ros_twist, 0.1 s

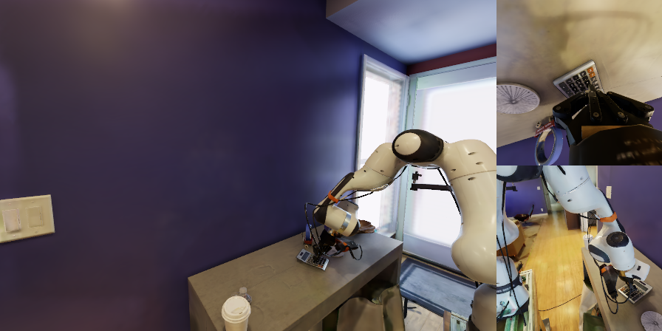R 561 -170 37, 39 15 -91, 22 94 25, 0. Camera 135 740 636, 70 -71 -13, -71 -70 -1

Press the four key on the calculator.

twist: {linear: {x: 0.000, y: 0.001, z: -0.014}, angular: {x: 0.00, y: 0.00, z: 0.00}}
gripper: {position: 0.000}
